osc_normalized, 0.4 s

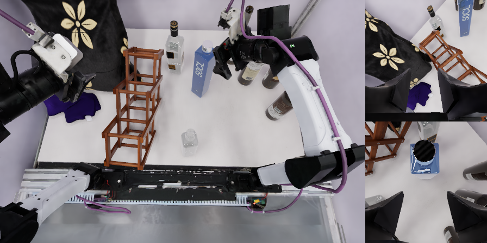R 366 -153 289, 50 57 -65, 76 -66 0, 84. L 234 209 438, 80 -48 -36, -60 -69 -41, 46. Camera -32 -23 830, 33 0 -94, 1 -100 0

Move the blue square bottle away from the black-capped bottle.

[-0.002, -0.002, -0.005, 0.000, 0.003, 0.006, -0.99, 0.082, -0.035, -0.340, 0.338, 0.236, -0.453, -0.11]
